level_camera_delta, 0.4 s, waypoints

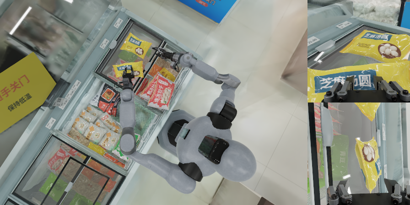R 24 1186 540, -80 40 44, -33 -91 24, 70. L -181 1187 404, -4 49 87, 100 -1 5, 36. Camera 1627, 2 99 10, 100 -2 0

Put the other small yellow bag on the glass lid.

R500501500500500500499 L503545507500500500464
